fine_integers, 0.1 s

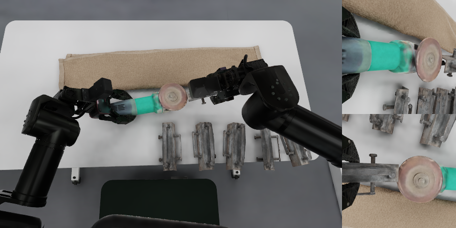R 477 -174 109, 24 14 -96, 93 25 27, 34. L 446 92 22, 15 -71 -69, -98 -20 0, 59. Camera 152 -2 858, 31 -5 -95, -1 -100 4
47741,-17386,10941,18145,23955,3981,3446,44580,9233,2234,19431,-15841,8298,5925

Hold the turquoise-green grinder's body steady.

47975,-16892,12042,17575,23524,3059,0,44572,9245,2239,19439,-15830,8283,1774
